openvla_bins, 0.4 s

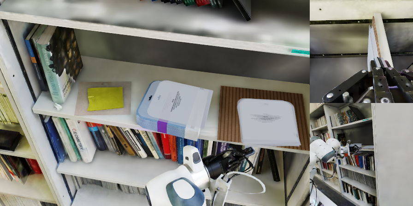R 288 148 1082, 90 -33 29, 1 68 74, 0. Camera 1354, -1 -68 -73

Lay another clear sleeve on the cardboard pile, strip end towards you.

128 123 132 128 128 128 0
